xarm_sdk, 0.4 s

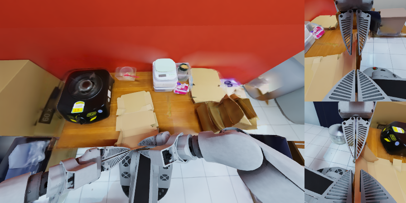R 242 6 179, -11 70 -71, 96 27 12, 19. L 222 73 168, 26 -67 -70, -96 -25 -12, 1. Base. Camera 281 -36 633, 39 1 -92, 5 -100 1
right.set_servo_cartesian([241.6, 5.7, 179.2, 170.4, -44.0, 112.3])
right.set_gripper_position(133)
left.set_servo_cartesian([222.0, 73.3, 167.7, -170.2, -44.9, -82.4])
left.set_gripper_position(9)
base.move(0.0, 0.0, 0.0)

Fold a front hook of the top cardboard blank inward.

right.set_servo_cartesian([237.6, -30.3, 215.4, 171.8, -47.0, 103.4])
right.set_gripper_position(0)
left.set_servo_cartesian([221.4, 73.5, 165.8, -170.5, -44.6, -83.1])
left.set_gripper_position(0)
